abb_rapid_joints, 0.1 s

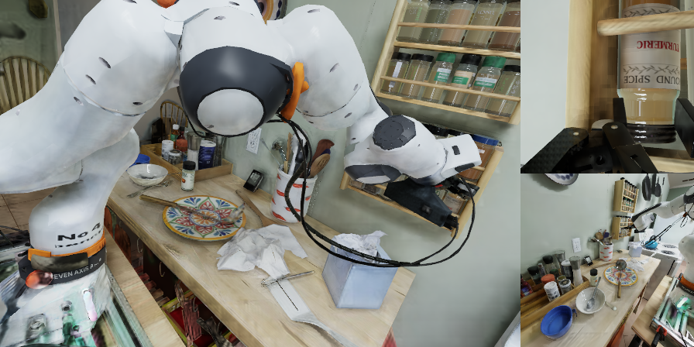R joints 104 -45 -122 -101 19 196 -57, 722 -448 300, 87 -28 -39, 30 95 -2, 38. Camera -86 -517 503, 69 62 -37, 71 -68 18
MoveAbsJ [104.1,-44.7,-122.2,-100.9,19.1,196.3,-56.7], vmax, fine, tool0;
g_MoveTo 37.6;

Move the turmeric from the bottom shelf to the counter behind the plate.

MoveAbsJ [105.5,-44.1,-123.6,-99.7,20.4,195.1,-56.1], vmax, fine, tool0;
g_MoveTo 38.0;
